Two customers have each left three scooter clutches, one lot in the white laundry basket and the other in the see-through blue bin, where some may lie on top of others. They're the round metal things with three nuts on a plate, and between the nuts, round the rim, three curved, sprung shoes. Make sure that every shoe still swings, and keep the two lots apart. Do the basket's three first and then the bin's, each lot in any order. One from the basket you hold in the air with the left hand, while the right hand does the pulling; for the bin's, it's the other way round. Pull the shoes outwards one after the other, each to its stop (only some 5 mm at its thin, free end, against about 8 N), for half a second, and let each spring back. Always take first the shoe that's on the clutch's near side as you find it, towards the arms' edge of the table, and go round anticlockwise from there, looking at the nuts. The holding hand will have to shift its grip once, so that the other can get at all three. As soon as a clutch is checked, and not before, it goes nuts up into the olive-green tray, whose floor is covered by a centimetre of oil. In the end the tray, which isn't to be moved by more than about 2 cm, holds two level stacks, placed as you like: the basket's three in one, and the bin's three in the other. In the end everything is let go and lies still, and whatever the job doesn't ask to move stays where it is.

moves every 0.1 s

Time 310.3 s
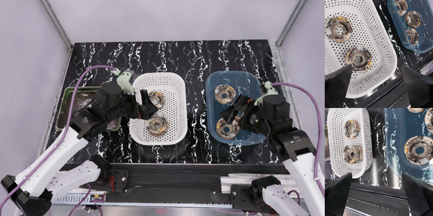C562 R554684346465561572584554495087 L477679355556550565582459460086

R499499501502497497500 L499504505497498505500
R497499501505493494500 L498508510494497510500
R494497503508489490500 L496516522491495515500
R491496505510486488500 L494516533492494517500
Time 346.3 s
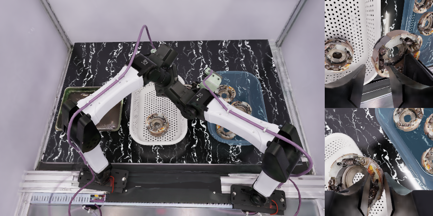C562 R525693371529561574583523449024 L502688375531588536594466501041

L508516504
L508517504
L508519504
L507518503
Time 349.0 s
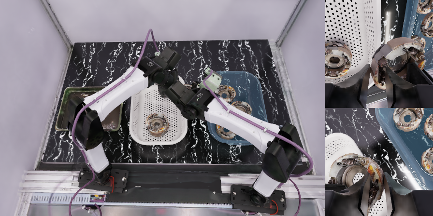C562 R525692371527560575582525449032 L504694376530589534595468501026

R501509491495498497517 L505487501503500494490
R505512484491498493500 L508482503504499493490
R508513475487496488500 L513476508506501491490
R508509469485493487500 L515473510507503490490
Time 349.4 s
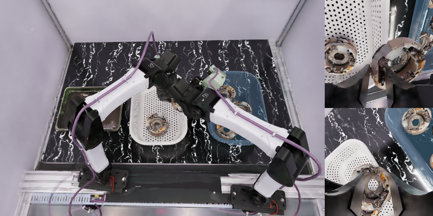C562 R524685371524557579580534451041 L502697374527591531596472500026

R506509472484485485500 L516474512506510490490
R506511478484478484500 L516474513506518491490
R505518490483472482500 L517476515504524491490
R500527499481467482500 L516480516503528493490
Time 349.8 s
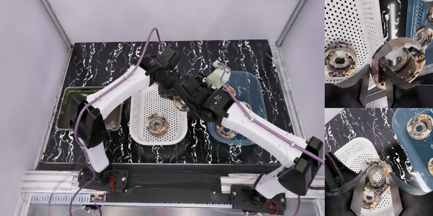C562 R525674369514554583586535463041 L505695376533590529594470485026

R498538505480464481500 L512485516501529495490
R494544506480463482500 L510487512500529496490
R491547500481468484500 L508486505500523496490
R488547498482469486500 L508485502499522495490
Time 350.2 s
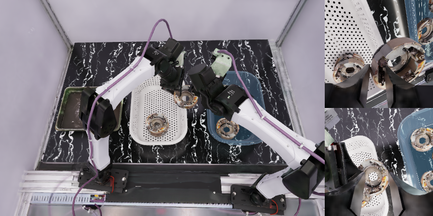C562 R527672375500555583594528481041 L506696381536591521589473464026

R487547497483470487500 L507484499498520495490
R489548497483471488500 L507484501498519494490
R491548496483475489500 L506485501497515494490
R490548494483473490500 L503488499496517495490
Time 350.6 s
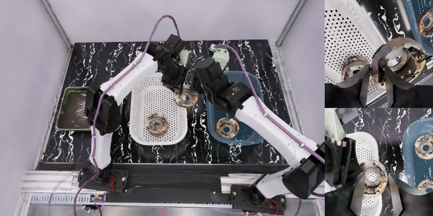C562 R527673378489556582597524497041 L507696382538591516583474450026

R489549493484470491500 L503487498496520496490
R490549492484471491500 L504487497496519496490
R489548490484472492500 L503488495495518496490
R486545488485473493500 L501489491494516496490
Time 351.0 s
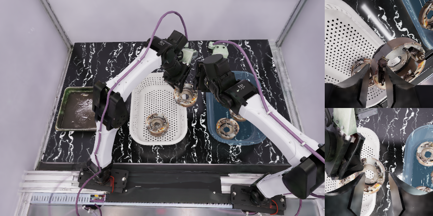C562 R527674380477558579597521512041 L509696385539592510574476437026

R486544487485478493500 L500489489493512496490
R488545486485482493500 L499488488493507496490
R489545486485486493500 L499487488493504495490
R491545487485488494500 L500486489494502495490
